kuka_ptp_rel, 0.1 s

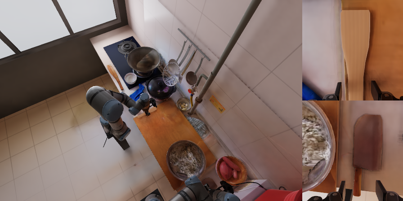R joints -90 -73 -127 -71 96 -3, 340 -455 239, -1 10 -99, 5 -99 -10, 50. L joints -71 -91 -150 -29 90 20, 327 320 44, 0 0 -100, -2 -100 0, 49. Camera 58 -215 1419, 25 40 -88, 85 -52 0

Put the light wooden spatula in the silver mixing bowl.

R: GRIP(49.5)
L: PTP_REL {A1 0.02, A2 -0.13, A3 -0.07, A4 0.28, A5 -0.01, A6 0.29}
L: GRIP(49.0)
